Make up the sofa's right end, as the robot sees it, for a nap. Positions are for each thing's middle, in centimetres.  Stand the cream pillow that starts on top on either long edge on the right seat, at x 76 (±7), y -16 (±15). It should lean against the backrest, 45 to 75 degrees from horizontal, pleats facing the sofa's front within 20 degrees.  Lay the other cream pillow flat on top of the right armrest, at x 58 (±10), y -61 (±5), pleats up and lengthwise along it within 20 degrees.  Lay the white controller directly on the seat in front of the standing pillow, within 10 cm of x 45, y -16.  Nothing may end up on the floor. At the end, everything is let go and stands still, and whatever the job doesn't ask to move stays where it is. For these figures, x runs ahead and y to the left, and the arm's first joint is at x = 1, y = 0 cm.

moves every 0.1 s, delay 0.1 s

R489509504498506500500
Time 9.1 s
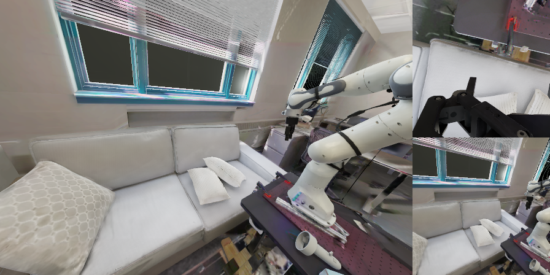C526 R659590458512597480428494431103e674481360

R477518508497513501500
R472521511496515501500
R466526515495518501500
R463527518494520501500
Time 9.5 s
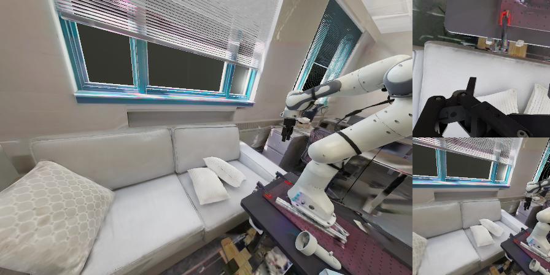C526 R656593458509597478423492437103e673480363

R466523518495518500500
R465524520494519500493
R463525521494520500493
R467522519495518500495
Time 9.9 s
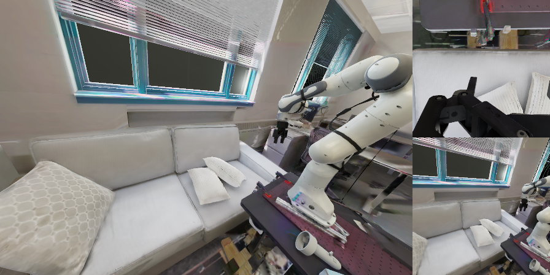C526 R646601461502596471412488454099e667478377

R465524520494519500500
R463525520494520500500
R466523519495518500500
R465525520495519500496
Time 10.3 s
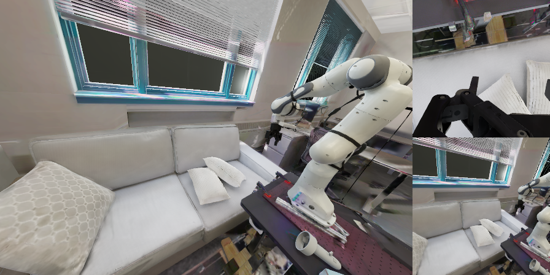C526 R636608465495594466405484471096e661477388

R463527520494520500500
R466524518495519500500
R465525519495519500500
R463527520494520500500
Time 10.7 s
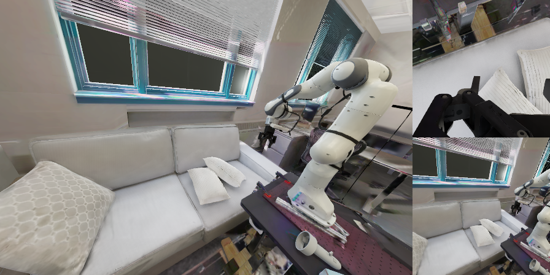C526 R627615468487592463402482490092e655479399

R466524519495518500500
R464526519495519500495
R462528520495520500495
R465525518495519500500
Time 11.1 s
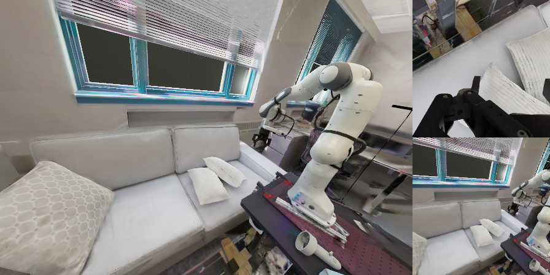C526 R618622472479590461402481509088e649482408

R464527519495519500500
R462529520494521501500
R466526518495519501500
R464528519495519500495
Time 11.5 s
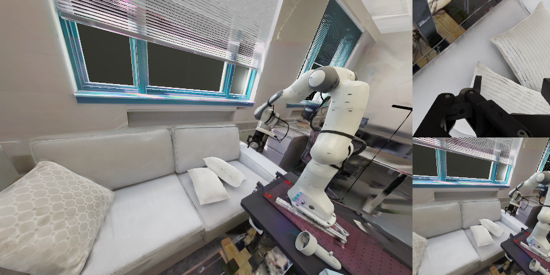C526 R608629476471587461406481528086e644486415

R463529519494520500495
R465526518495518500500
R464527518495519500500
R462529519495521500500
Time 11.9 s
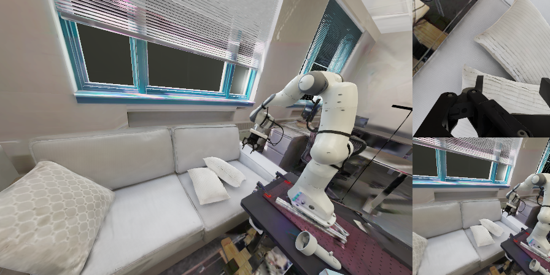C526 R599637479463585463413482545081e639491422

R465526518495519501500
R464528518494520501500
R463530519494521501500
R466527518495519500500
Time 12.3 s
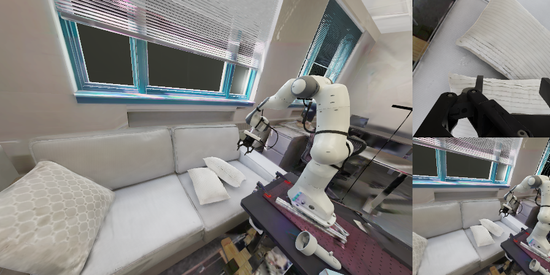C526 R591643483456583466421483559081e635496427

R465529518495519500493
R465528518495519500493
R466526518495518501495
R475520514496514500500
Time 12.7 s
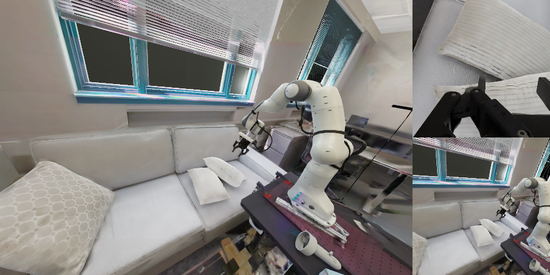C526 R582650486450581470433485573074e631502433

R478518513497512500500
R481515512497511500500
R481513511497511500500
R482512510498510500500
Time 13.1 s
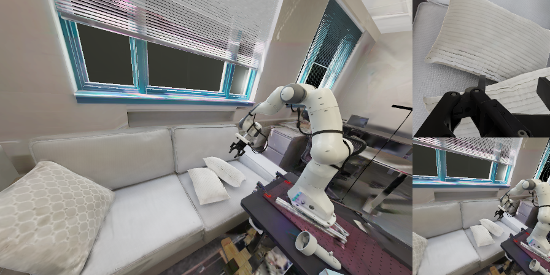C526 R575656489446580474443488581074e628507436

R484511509498509500500
R486511508498508500500
R487510508498507500500
R488510508498507500500
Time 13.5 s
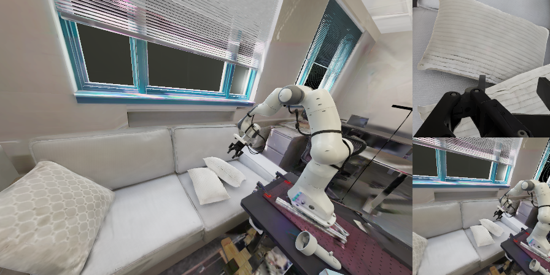C526 R572658491444579476449489585074e627509438

R488510508499507500500
R490508506499506500500
R492506505499504500500
R493504504499503499500
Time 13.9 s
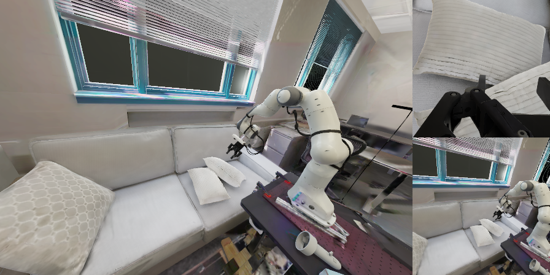C526 R570660492442578477452490587074e626511439

R494503504500503499500
R495502504
R495503503
R496503502
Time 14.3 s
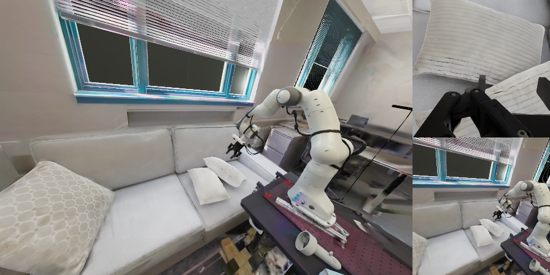C526 R569660492442579478453490588074e626511439

R497502501
R498502501
hold
hold
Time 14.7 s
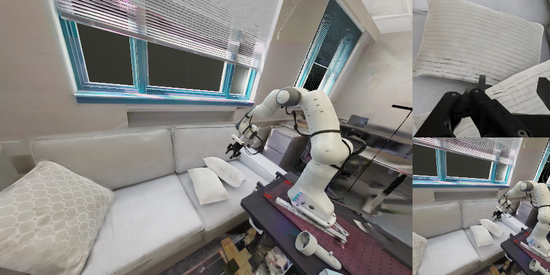C526 R568661492443579479454491588074e625512439

hold
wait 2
R491507509497504500500
R482514517495507500500
R473521525493510500500
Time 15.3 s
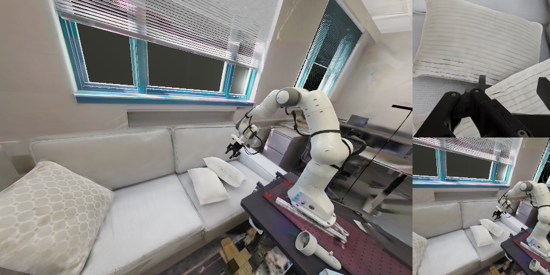C526 R567661494442579479456492589074e624513439

R467527528492511500500
R465530530492512499500
R464531531491512499500
R464530532492512499500
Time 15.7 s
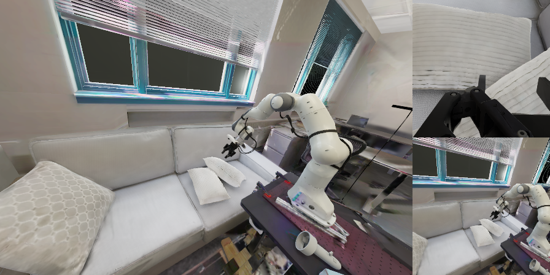C526 R559667501441578481467498594074e621521443

R464530533492512500500
R465529533492511500500
R465530533491511500500
R465530533491511500500
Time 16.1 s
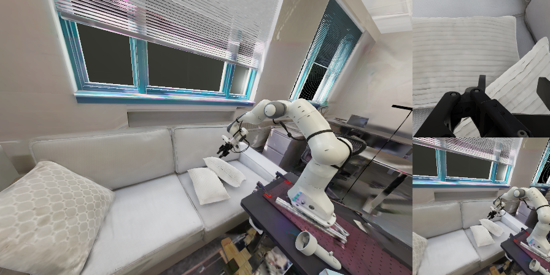C526 R549674510439577483480506598074e617534447

R467528530491510500500
R476523522493506500500
R480520519494505499500
R484517517495503499500
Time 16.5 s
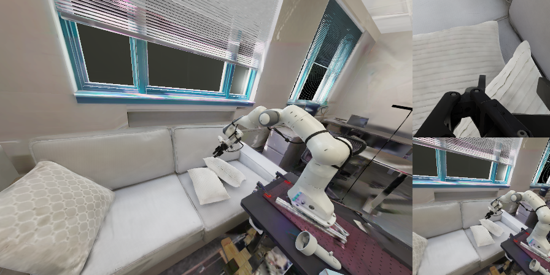C526 R541680517437576485492512599074e614546448

R486515515495502498500
R489513513495501498500
R492512510496501498500
R494511508496500498500
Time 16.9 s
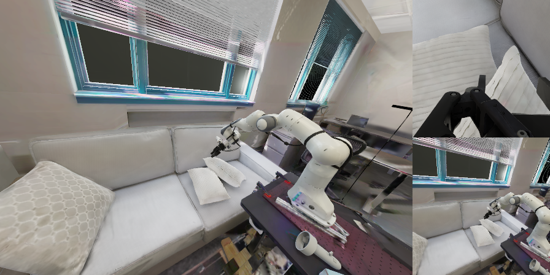C526 R535684522436575487499516599074e613556449

R496510506497499498500
R497509505497499498500
R497508505497499498500
R498508504497498498500
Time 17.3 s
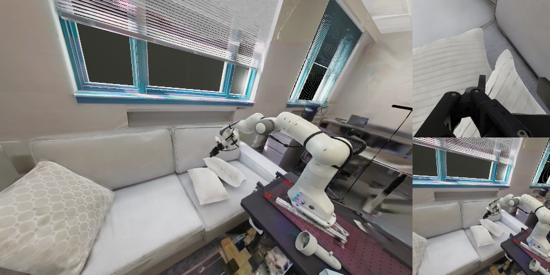C526 R533686525435575488502518598074e613561449

R500507502497497498500
R502506501498497498500
R503504499498497498500
R504503498499496498500
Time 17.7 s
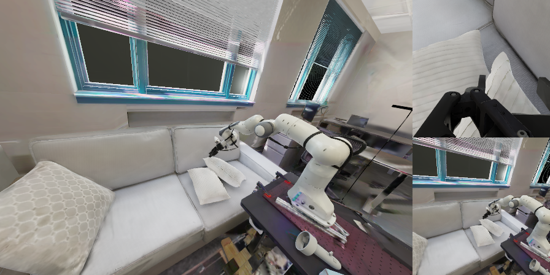C526 R531688526435575488504519598074e613565448

R505502498499496498500
R505502497499496498500
R505502498499497498500
R503502498
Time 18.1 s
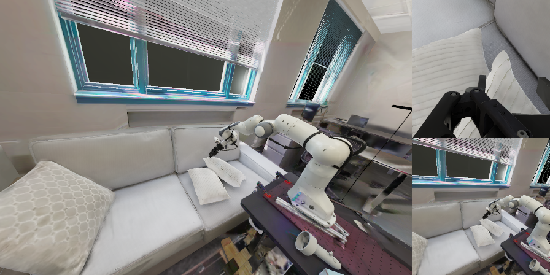C526 R532688526436575486502520598074e613566448

R501501499
hold
hold
hold
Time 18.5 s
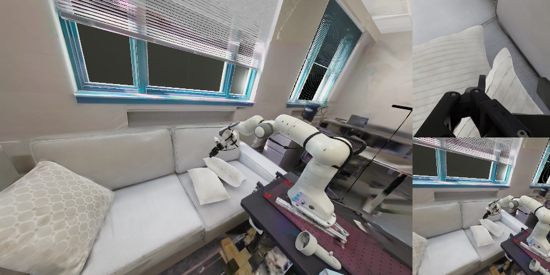C526 R532688526437576485501520598074e613566448

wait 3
R493509497499500500500
R488516495
R483522494498500500500
R482523494
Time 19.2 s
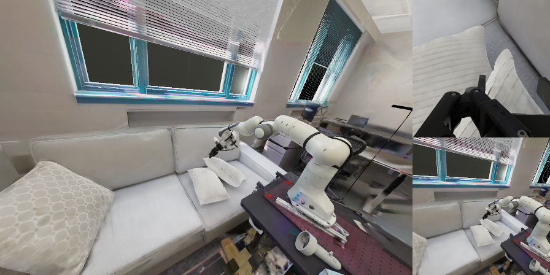C526 R531690525437576484501521598074e613569448

R486518497
R488514500
R490511502
R491508503
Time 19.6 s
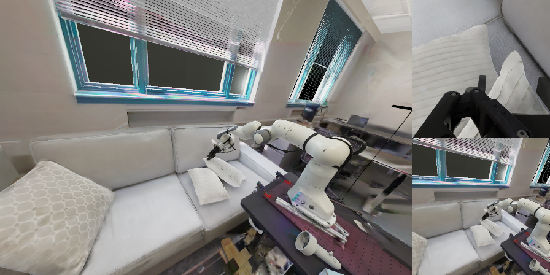C526 R527695522437576483501523597074e612576446

R492508503
R492508502
R492508502
R493508501
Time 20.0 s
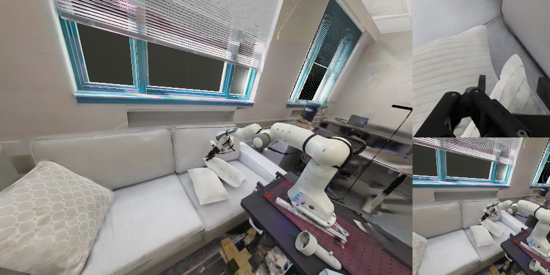C526 R525698522437576483501523597074e613583444

R495506502
R497504503
R498501503
R499500504
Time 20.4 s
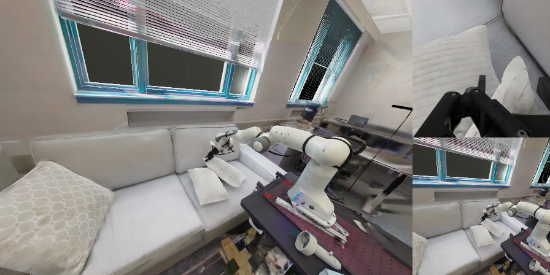C526 R523700522437576483501523597074e614588443

R500499503
R500499503
R501499503
R501500502
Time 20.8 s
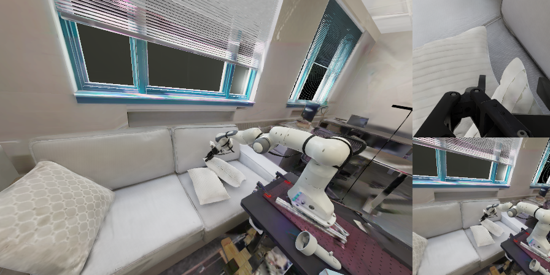C526 R523700522437576483500522597074e614590442

R501500501
hold
hold
hold
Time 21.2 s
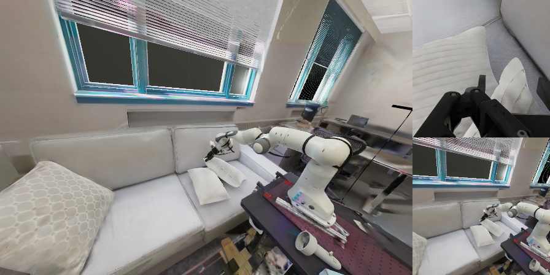C526 R523700522437576483501522598074e615590442

hold
R500499500500500500460
R500499500500500500460
R500499500500500500460
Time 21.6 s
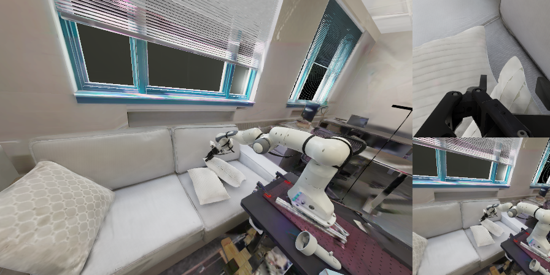C526 R523700523437576483501522598065e615590442

R500499500500500500460
R499499500500500500460
R499499499500500500460
R499499499500500500462
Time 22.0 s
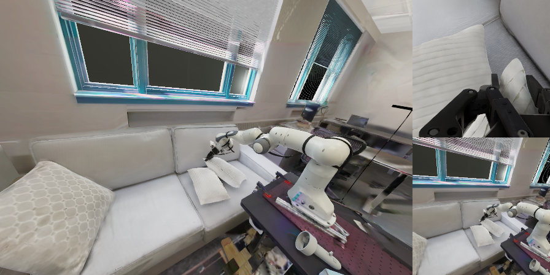C526 R523700523437576483501522598038e615590442

R499499499500500500463
R499499499500500500463
hold
hold
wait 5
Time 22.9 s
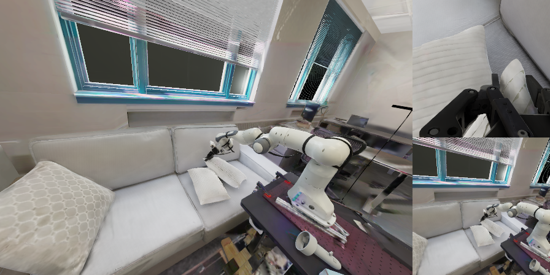C526 R523700523437576483501522597037e615590443

hold
hold
hold
hold
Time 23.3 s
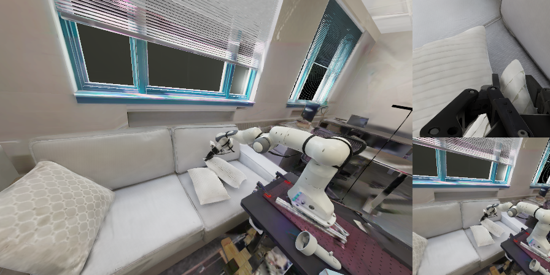C526 R523699522437576483501523597036e614589443

R501502501
R501502501
R505483501501500504490
R510464500502500509490
R516446499502500514490e502406527
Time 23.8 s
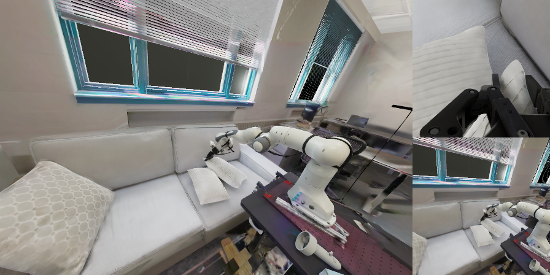C526 R523699522436575484501522598035e614586444

R521431497501500517490e512396529
R532431487498500516467
R543447471494500514472
R550463457492499513480
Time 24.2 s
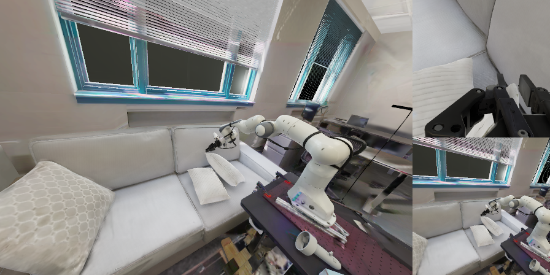C526 R522675532424564491497511599016e616564450

R553470452491499513488
R550462463494500515500
R500500500500500500500
R500500500500500500500
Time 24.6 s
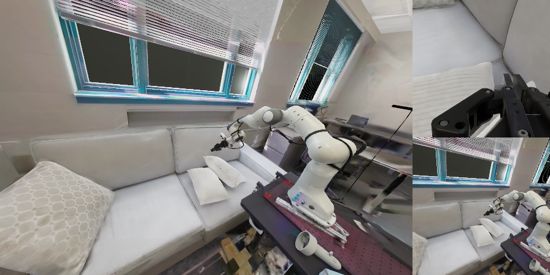C526 R533668522418556485493516598001e624547454

R490508503
R492511503
R500510510
R505508516500503499500
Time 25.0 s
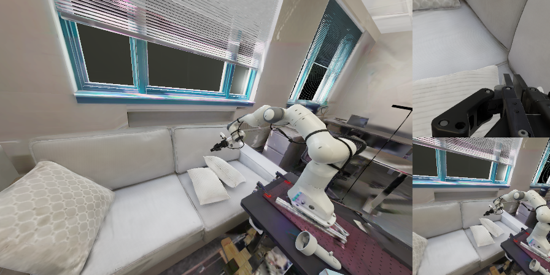C526 R531666517418555483490515598001e623544453

R508507518499503499500
R508507518499503499500
R506506517499503500500
R501503514
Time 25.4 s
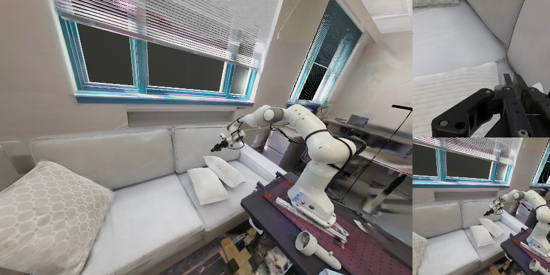C526 R533667518419556484491515598001e623544453

R497501510
R495499505
R496498502
R497497499
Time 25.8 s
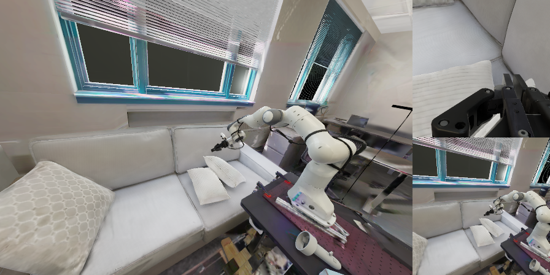C526 R534669522418556486494516599001e623547454

R498497498
R499498497
R500499497
R500499498
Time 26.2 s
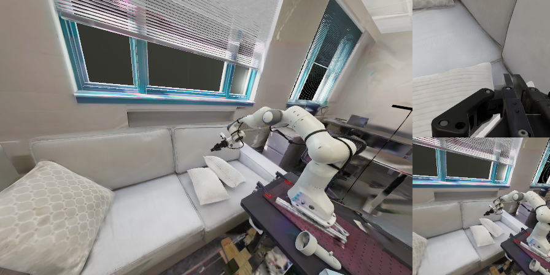C526 R533668522418555485493516598001e623548454

hold
hold
R499514503501505495540
R498528508502510490540
R497541513503515486540
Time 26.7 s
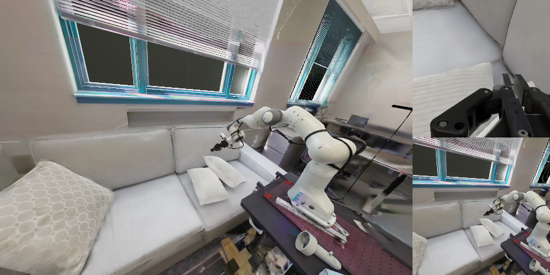C526 R533669522418556486494516599010e623548454

R494548516503518484540
R493550519504519483540
R493551522504519483534
R490549523504517486522
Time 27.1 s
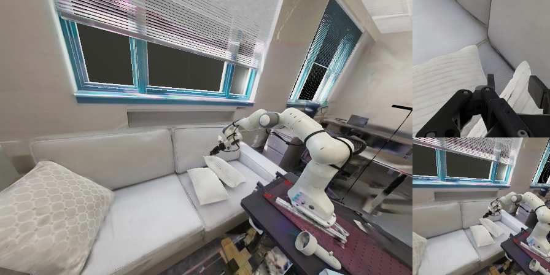C526 R532682524427569498511514598055e616554451

R487545522504514490510
R489534520504510494500
R489530518504506496500
R490525517503504498500
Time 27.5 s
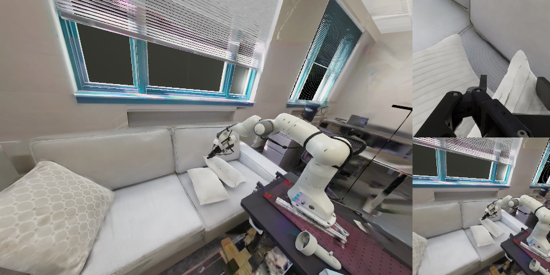C526 R528693527435576507524511597071e609565446

R491523516503503498500
R494519513503502499500
R494518510502502499500
R494515509
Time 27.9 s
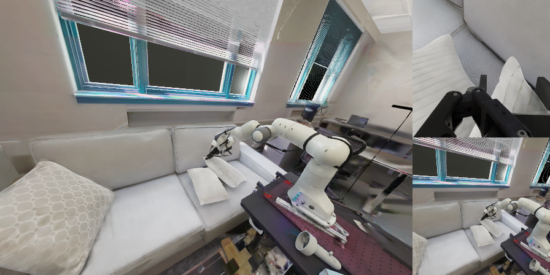C526 R525698529436576509526510596071e608574444

R494513508
R493512507
R493512507
R494512506
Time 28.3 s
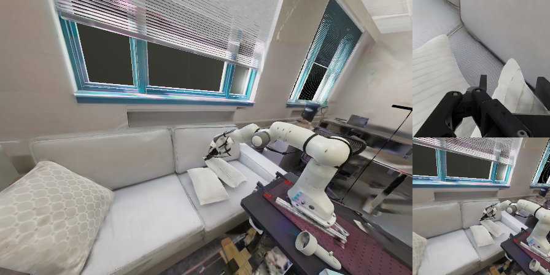C526 R524700530436576510527510596071e608580442

R495511506
R497508505
R499506505
R500503505
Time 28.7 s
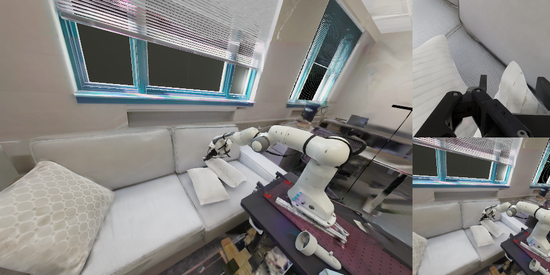C526 R522703531436576510527510596071e609587440

R501502505
R502502504
R503502504
R503502503
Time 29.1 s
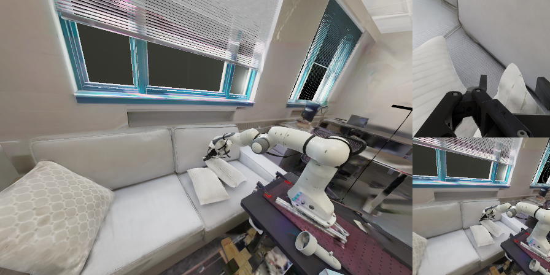C526 R521703531436576511527509596071e610589439

R502502502
hold
hold
hold
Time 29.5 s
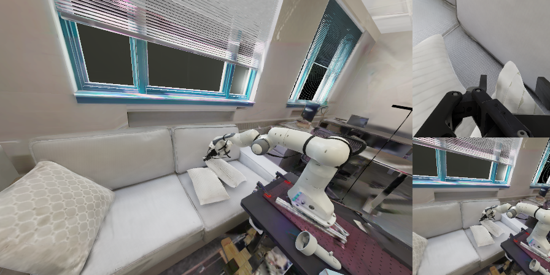C526 R522704532436576511527509596071e610590439

hold
hold
hold
R502504499500500500474
R503508497500500500474
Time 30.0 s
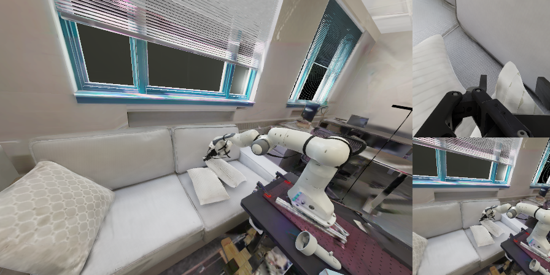C526 R521704532436576511527509596069e610591439

R505511495500499500478
R506513493500499500490
R508513487499496499500
R509512482498494499500
